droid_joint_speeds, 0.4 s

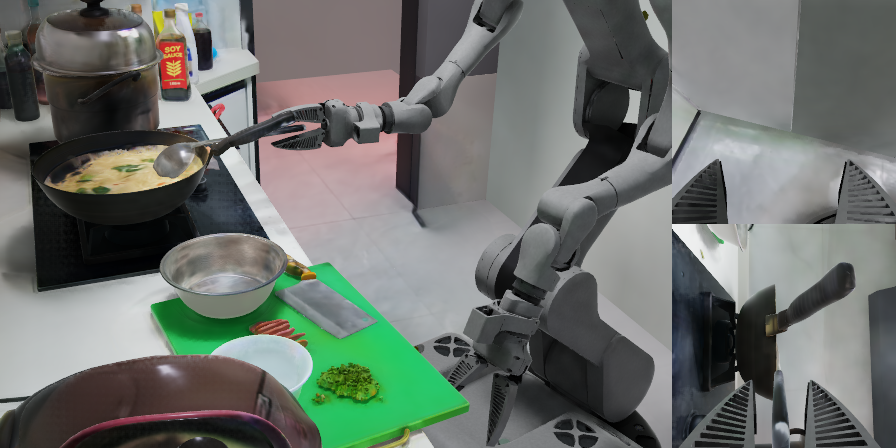R joints -106 -31 5 -114 -55 -15 -37, 409 -407 170, 99 -13 6, -6 1 100, 52. L joints 68 1 1 -102 0 54 0, 430 232 -168, 49 0 -87, -2 -100 -2, 119. Base. Camera 1274 1047 785, -51 -74 -44, -82 57 0

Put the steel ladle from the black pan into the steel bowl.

[0.05, -0.01, 0.00, 0.02, 0.01, 0.00, 0.03, 0.57, 0.00, 0.00, 0.00, 0.00, 0.00, 0.00, 0.00, 0.01, 0.000, 0.000, 0.000]
